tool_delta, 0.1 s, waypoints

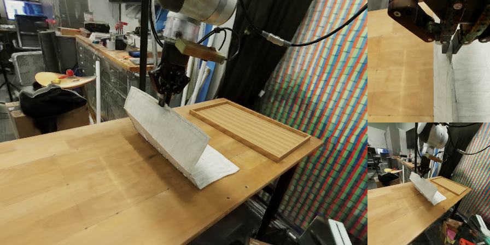R -33 219 567, -16 98 -10, 78 19 60, 9. Camera 419, 5 44 90, 99 -11 0

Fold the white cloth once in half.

R493530494515498499492
